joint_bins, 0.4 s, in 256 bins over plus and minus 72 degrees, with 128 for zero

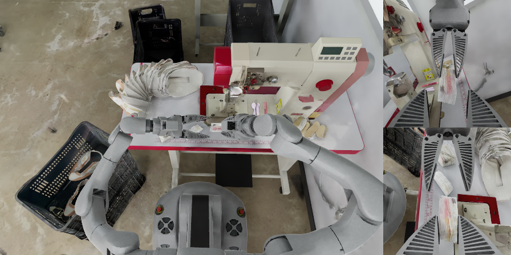R joints 60 -64 -110 -126 48 -47 45, 538 -98 152, 41 38 -83, 89 0 45, 36. L joints 32 48 29 -99 -33 5 -64, 544 -20 143, 13 -96 -25, -90 -1 -43, 75. Camera 1 11 1124, 48 3 -88, 3 -100 -2

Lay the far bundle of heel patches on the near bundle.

128 128 128 128 128 128 128 0 124 125 137 127 130 129 135 155
